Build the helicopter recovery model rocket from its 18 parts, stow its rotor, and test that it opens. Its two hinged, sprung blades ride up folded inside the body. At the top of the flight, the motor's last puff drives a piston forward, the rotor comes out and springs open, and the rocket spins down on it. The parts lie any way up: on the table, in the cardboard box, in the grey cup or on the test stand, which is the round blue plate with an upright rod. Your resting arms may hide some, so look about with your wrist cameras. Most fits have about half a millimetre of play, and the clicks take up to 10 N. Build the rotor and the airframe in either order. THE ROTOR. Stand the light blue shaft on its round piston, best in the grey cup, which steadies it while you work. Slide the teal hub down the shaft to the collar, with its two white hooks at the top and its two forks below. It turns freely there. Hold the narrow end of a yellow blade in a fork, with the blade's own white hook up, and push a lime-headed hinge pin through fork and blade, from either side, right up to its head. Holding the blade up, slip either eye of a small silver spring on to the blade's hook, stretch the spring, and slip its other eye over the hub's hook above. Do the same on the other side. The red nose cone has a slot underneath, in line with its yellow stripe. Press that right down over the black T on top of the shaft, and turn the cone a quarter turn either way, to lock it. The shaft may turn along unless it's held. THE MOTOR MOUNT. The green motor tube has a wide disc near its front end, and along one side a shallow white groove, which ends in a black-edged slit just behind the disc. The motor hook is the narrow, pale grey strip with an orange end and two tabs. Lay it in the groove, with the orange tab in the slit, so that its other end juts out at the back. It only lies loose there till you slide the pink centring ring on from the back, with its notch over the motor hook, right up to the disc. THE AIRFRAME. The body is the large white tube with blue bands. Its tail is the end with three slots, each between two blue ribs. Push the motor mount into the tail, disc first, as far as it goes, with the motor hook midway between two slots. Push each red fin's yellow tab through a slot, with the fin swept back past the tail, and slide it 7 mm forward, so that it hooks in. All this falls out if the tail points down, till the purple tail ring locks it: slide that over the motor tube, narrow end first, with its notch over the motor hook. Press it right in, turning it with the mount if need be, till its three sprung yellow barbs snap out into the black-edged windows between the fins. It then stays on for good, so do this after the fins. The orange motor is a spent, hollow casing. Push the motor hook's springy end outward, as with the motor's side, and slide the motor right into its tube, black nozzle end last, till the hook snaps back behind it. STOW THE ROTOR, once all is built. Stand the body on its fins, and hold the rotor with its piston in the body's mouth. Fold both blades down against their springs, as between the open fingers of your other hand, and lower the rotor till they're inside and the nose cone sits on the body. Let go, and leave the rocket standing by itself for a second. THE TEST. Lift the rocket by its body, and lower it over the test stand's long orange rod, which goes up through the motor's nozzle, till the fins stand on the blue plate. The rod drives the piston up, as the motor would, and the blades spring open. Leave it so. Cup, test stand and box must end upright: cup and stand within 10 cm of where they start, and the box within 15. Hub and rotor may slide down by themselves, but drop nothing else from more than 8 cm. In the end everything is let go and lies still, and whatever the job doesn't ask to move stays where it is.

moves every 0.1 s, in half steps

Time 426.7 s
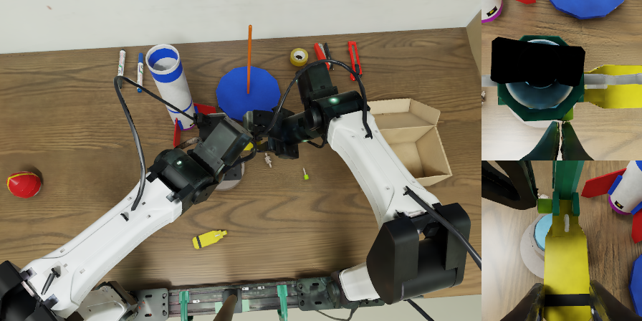C570 R503660321428569506495486599029 L488661313512586550599486501000

R500502496
R498502496
R498502496 L500494502
R498502496 L500494502
R498502496 L500494502
R498502496 L500494502
R498502496 L500494502
R498502496 L500496502
